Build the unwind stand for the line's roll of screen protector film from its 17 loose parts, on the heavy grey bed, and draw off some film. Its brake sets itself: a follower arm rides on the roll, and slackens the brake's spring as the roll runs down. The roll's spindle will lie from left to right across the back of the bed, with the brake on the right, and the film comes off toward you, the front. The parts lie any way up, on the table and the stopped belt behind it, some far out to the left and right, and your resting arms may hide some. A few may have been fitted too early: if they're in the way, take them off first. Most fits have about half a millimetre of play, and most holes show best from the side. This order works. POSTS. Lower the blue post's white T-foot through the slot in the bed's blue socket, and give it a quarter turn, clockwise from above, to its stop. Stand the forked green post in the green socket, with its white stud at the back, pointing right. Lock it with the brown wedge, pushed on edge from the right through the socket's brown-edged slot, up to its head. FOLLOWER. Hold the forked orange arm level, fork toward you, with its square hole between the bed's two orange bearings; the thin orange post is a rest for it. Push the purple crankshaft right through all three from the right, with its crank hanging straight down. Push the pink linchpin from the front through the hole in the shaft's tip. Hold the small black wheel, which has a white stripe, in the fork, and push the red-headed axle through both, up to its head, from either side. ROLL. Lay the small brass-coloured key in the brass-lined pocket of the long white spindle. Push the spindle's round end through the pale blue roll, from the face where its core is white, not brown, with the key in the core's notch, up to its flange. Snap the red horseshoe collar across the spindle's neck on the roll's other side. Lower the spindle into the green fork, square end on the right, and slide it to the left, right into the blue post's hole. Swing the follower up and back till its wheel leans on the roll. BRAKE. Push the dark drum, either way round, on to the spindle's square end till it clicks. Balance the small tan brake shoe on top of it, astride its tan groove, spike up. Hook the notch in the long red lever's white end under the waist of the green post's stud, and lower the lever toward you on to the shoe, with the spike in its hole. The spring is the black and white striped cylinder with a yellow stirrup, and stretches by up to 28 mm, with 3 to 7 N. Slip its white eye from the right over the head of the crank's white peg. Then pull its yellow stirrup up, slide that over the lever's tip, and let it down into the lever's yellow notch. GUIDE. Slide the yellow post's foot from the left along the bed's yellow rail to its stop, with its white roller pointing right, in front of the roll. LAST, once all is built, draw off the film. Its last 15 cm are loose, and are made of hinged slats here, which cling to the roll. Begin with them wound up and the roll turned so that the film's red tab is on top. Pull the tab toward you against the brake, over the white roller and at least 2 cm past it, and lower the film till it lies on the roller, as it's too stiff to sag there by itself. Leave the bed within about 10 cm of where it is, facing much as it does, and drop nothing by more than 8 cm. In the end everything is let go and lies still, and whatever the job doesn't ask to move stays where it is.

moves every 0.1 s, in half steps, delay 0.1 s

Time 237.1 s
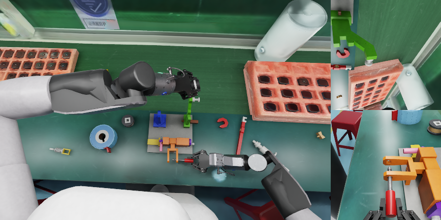C571 R525695264413549504506503600014e605625194 L526630323565567535480471594033e406589285

hold
hold
hold
L493532484498504504490e496504498
L472610438489514517490e483522491
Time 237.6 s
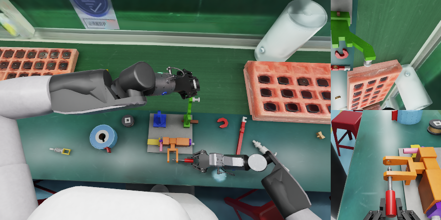C571 R525695264413549504506503600014e605625194 L526631322565567535480471593033e405589285

L438696372478526527490e469544482
L412738303464534532490e458558472
L437650362473522522490e473538482
L437622348473522518490e477534479
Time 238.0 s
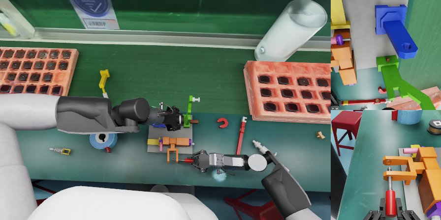C571 R525695264413549504506503600014e605625194 L514665297557581513500484599033e400596282

L427616326473526516490e472534476
L431600328469524514490e475532478
L471538424486510505490e489514489
L493508484
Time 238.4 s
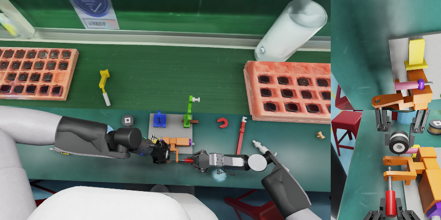C571 R525695264413549504506503600014e605625194 L503684269549587491516501599033e396601278

hold
hold
hold
L498502500496500502490
L496506500
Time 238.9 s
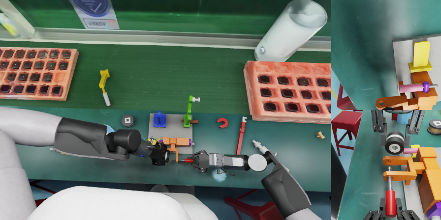C571 R525695264413549504506503600014e605625194 L502684268549587490516502599033e395602278

L496504502
L498506500
L500508500
L500510500
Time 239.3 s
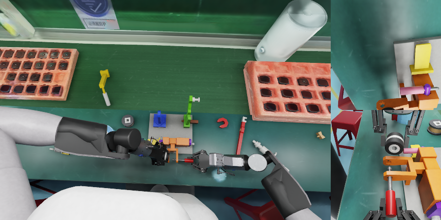C571 R525695264413549504506503600014e605625194 L502685268549587490516503599033e395602278

L500510498
L500508500
L500508500
L500508500
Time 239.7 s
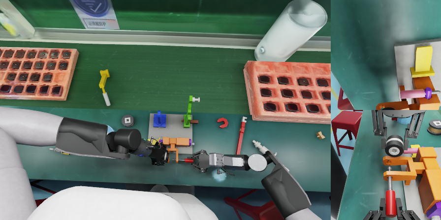C571 R525695264413549504506503600014e605625194 L501687268549587490516503599033e396602278

L500506498
L500508498
L500500500
L500500500
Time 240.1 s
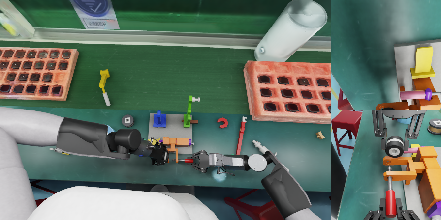C571 R525695264413549504506503600014e605625194 L502687268549587490516503599033e396603278

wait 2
L500492498
L500484498
L500488498
L500494502
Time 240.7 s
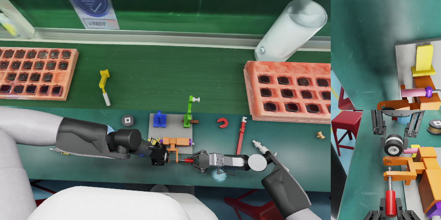C571 R525695264413549504506503600014e605625194 L502686267548587489516503599033e396602278

hold
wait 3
L500504500498500500490
L500508500
L500508502
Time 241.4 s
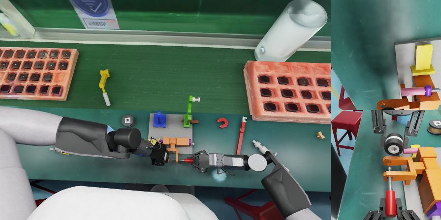C571 R525695264413549504506503600014e605625194 L501686268548587489516503599033e395602278

L500510498
L500510498498500500490
L500508498
L500508498
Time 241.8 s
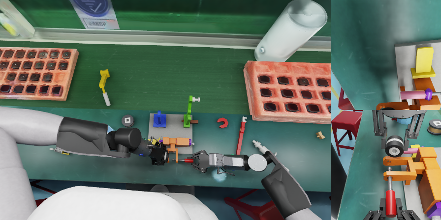C571 R524695264413549504506503600014e605625194 L501687268548587489516504599033e396602278

L502510498
L502512498
L500500500
L500500500
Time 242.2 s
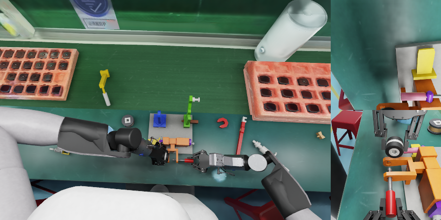C571 R525695264413549504506503600014e605625194 L501688268548587488516504599033e396603278

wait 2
L500494498
L500486498502500500490
L502488498
L502494502
hold
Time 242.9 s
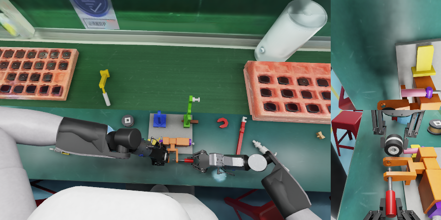C571 R525695264413549504506503600014e605625194 L501686267548587489516504599033e396602278

hold
L502502500
L502506500
L502506500
L502508500
L500510500
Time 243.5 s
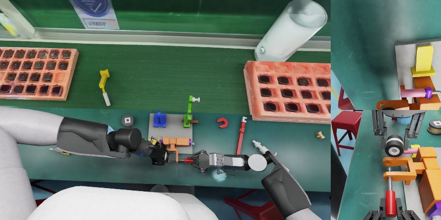C571 R525695264413549504506503600014e605625194 L502687268548587489516504599033e396602278

L500512500
L500510498
L500510498
L500500500
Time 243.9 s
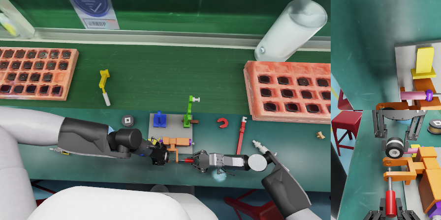C571 R525695264413549504506503600014e605625194 L502688268549587489516503599033e396603278

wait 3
L500494498
L498486498
L498488498
L500494502
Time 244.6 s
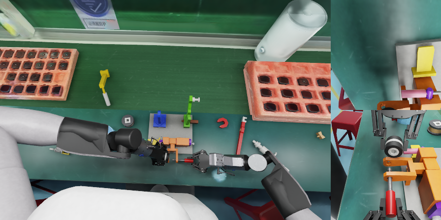C571 R524695264413549504506502600014e605625194 L502687267548587489516504599033e396602278

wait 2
L498502498
L498506498
L498506498
L500508498
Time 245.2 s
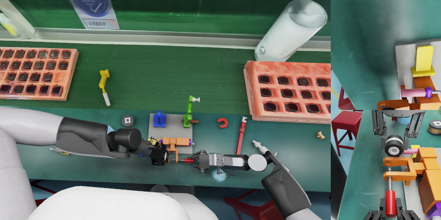C571 R524695264413549504506502600014e605625194 L501686267548587489516504599033e396602278

L500510500
L500510500
L500510500
L500512500
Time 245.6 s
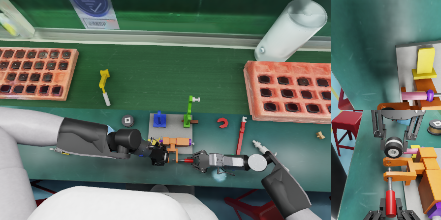C571 R525695264413549504506503600014e605625194 L501688267548587489516504599033e396603278

L500500500
L500500500
L500500500
hold
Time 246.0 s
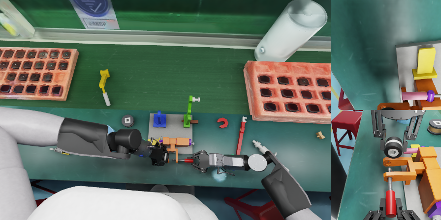C571 R525695264413549504506503600014e605625194 L501688267549587489516504599033e396603278

L500492502
L500484502
L500486502
L500494502
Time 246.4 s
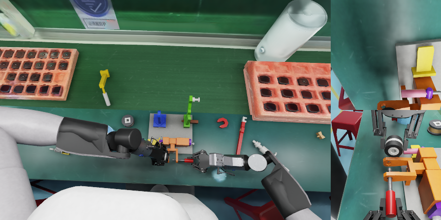C571 R524695264413549504506503600014e605625194 L501686267548587489516504599033e396602278

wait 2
L500504502
L500506502
L500506502500502500490
L500508500
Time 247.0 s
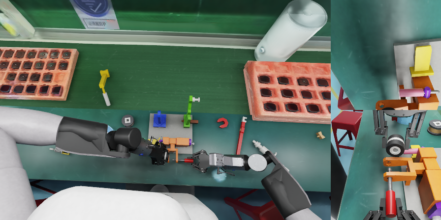C571 R524695264413549504506503600014e605625194 L501686268548587489516504599033e396602278

L500510500
L500508500
L500508498
L500508500
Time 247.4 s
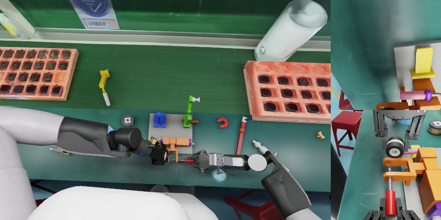C571 R524695264413549504506503600014e605625194 L501688268548587488517504598033e396602278

L500510500
L500512500
L500500500
hold
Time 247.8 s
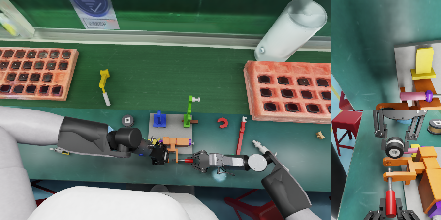C571 R525695264413549504506503600014e605625194 L501688268548587488517504598033e396602278

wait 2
L500492498
L500484496
L502486498
L500494502
hold
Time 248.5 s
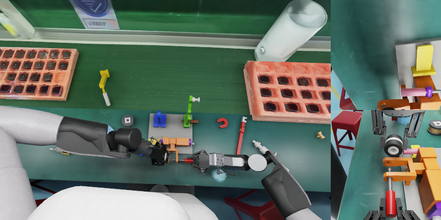C571 R524695264413549504506502600014e605625194 L501686267548587488517504598033e396602278

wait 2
L502502500500498500490
L504506498
L504504496
L502506498
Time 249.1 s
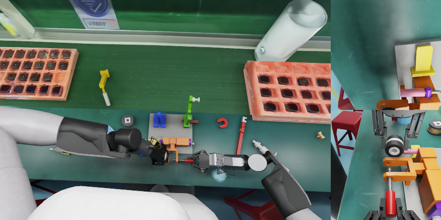C571 R524695264413549504506502600014e605625194 L502686268548587489516503599033e396602278

L502508500
L502508500
L502508498
L500508500
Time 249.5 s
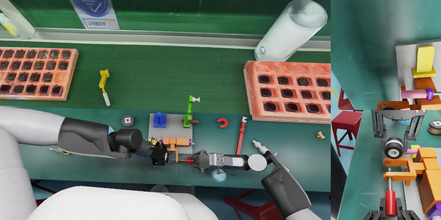C571 R524695264413549504506502600014e605625194 L502687267548587489516504599033e396603278

L500510498
L500512500
L500500500
hold
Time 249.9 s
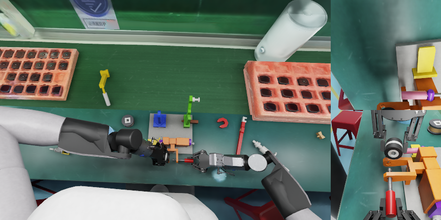C571 R525695264413549504506503600014e605625194 L502688267548587489516504599033e396603278

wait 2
L498492500
L496484500
L496486502
L498494502
hold
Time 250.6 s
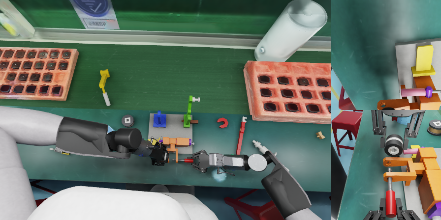C571 R524695264413549504506502600014e605625194 L501686267548587489516504599033e396602278

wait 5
L500504500502502498490
L500506500
L496508498
L498508498
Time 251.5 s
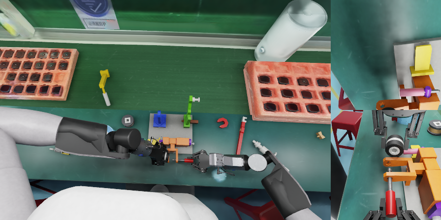C571 R524695264413549504506502600014e605625194 L501686268549587489517502599033e395602278

L498510498
L500512500
L500512500
L500512500
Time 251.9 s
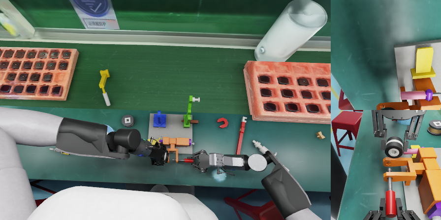C571 R524695264413549504506502600014e605625194 L501688268549587489517503599033e395602278

L500512500
L500500500
hold
hold
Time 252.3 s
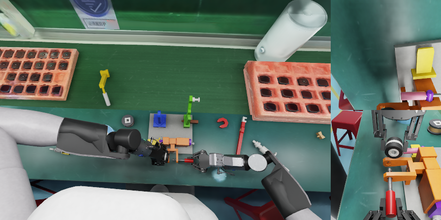C571 R525695264413549504506503600014e605625194 L501688268549586489517503598033e395603278

hold
L500492500
L500484500498500502490
L502486500
L502494502
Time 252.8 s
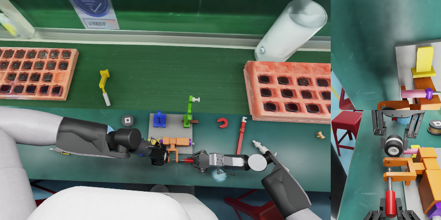C571 R524695264413549504506502600014e605625194 L501686268548587489517504599033e396602278

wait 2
L502502500
L506506500500498498490
L504506500
L502506500
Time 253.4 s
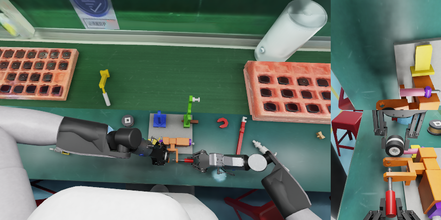C571 R524695264413549504506502600014e605625194 L502686268549587489516503599033e396602278

L500508500
L500508500
L500508500
L500510500
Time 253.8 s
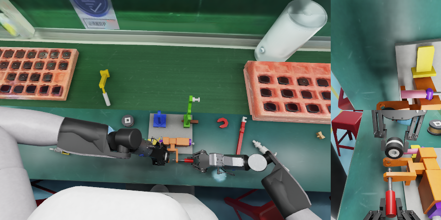C571 R524695264413549504506502600014e605625194 L502687268549587489516504599033e396603278

L500512500
L500512498
L500500500
hold
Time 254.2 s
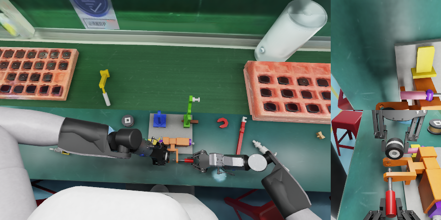C571 R525695264413549504506503600014e605625194 L502688268549586489516503599033e396603278

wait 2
L498492498
L494484496
L496486498
L498494502
hold
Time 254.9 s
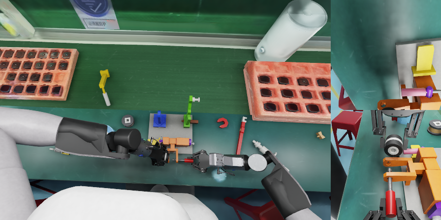C571 R524695264413549504506502600014e605625194 L502686267549587489516503599033e395602278

hold
L500502500500502500490
L500506498
L502506500
L502508500
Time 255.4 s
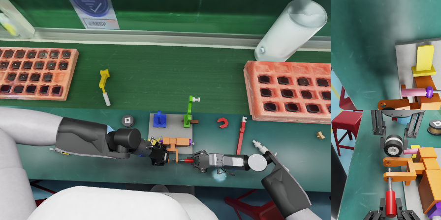C571 R524695264413549504506502600014e605625194 L501686267549587489517504598033e395602278

L500510500
L500512500
L500510498
L500510498
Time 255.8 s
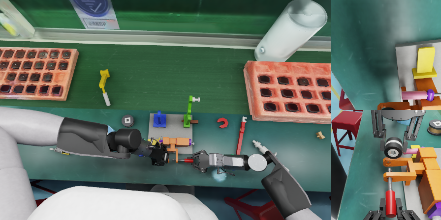C571 R524695264413549504506502600014e605625194 L502688267549587489517504598033e396603278

L500512500
L500500500
hold
hold
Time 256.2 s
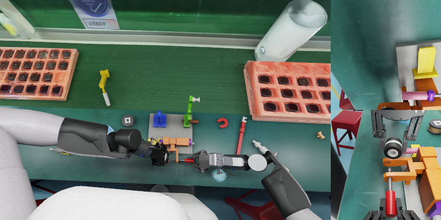C571 R525695264413549504506503600014e605625194 L502688267549586488517504598033e396603278

hold
L500492500
L500484502
L500486502
L500494504
hold
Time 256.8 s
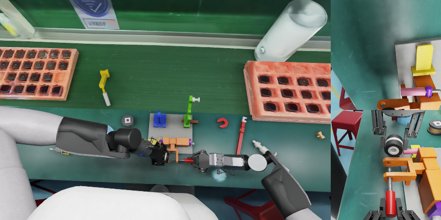C571 R524695264413549504506502600014e605625194 L502686267549587489517503598033e396602278

hold
L504500500500498500490
L506500498500496500490
R502502500500498498490 L510500495500496498490
L510500493500496498490
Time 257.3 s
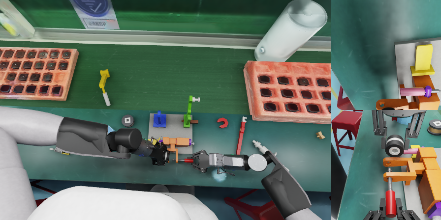C571 R524695264413549504506502600014e605625194 L502686268549587490515503599033e396603278

L506500496
L506500494
R502504498 L508500496500496500490
R502504498e509492509 L510500495
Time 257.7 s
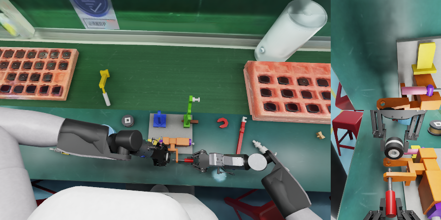C571 R524694264413549504505502600014e605625194 L503686267549587491513503599033e396604278

R502504498e509492511 L511498491500496498490
R504502498 L510498493
R504502498 L509500491498496498490
R504504498 L510500495
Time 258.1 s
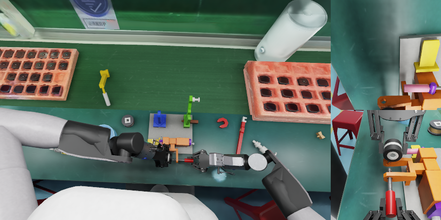C571 R525694264413549504505502600014e606623195 L505686267550586493510503599033e397606278

R506504498 L510500495500496498490
R506504498 L506500498
R506504498 L506500494500498500490e506496506
R506504498 L508500496500496500490e508496507
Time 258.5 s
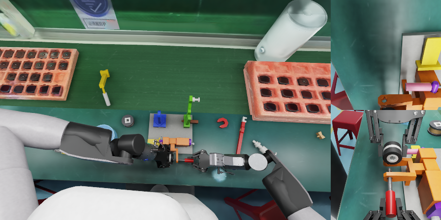C571 R525694264413549504505502600014e606623195 L506686266551586494507503600033e397608277

R508504498 L510500495
R508506498 L510500493500496498490
R508506498 L510502493
R508504498 L507502492498496498490
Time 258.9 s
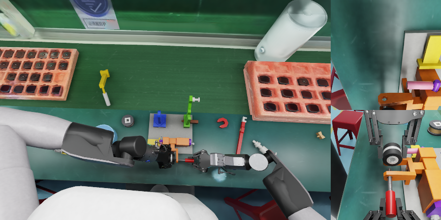C571 R525694264413549504505502600014e606623195 L508686266551586496504502600033e399608278

R510504497 L508504496
R508504498e506492508 L506502496
R506506498e506492508 L504502498
R504506498
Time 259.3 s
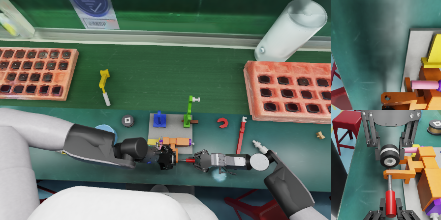C571 R526694264413549504505502600014e607622196 L509687265552585496503503600033e399610278

R504504498
R504504498
R504504498
R502502498
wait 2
R502502498
hold
R502502498 L500502500
L502504500
R502502498 L500506498
R502502498 L500508498
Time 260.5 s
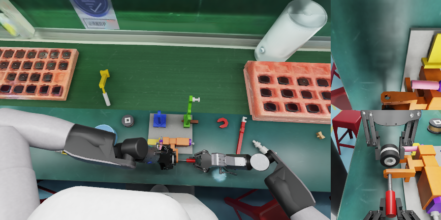C571 R527695264413550504506502600014e607621196 L509687265552585496503503600033e400610278

R502502496 L500510500
R502502496 L500508500
R504502496 L500504500
R504500496 L498504500
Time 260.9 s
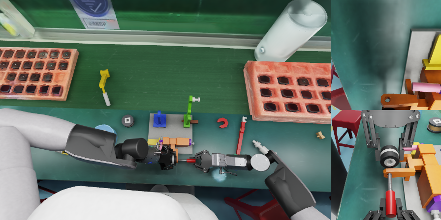C571 R527695264413550504506502600014e608621196 L509688265552585496503503600033e400610278

R504500498 L498504500
R506500498 L496504500
R506500498 L496504500
R506500498 L496504500
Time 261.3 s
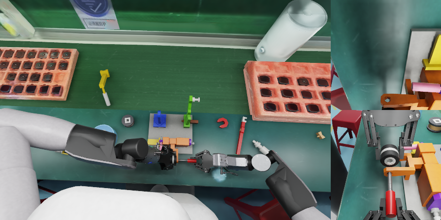C571 R528695264413550504506502600014e608621196 L509688265552585496503503600033e400610278

R504500498 L496502500
R504500498 L494502500e500490504
R504500498 L494504498
R506500498 L494504498
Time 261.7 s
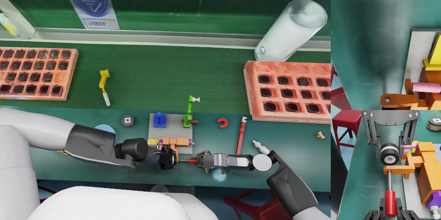C571 R529695264413550504506502600014e608620196 L509689265552585496503503600033e400610278

R506502498
R506502498 L498500500
R504500496
R504500496
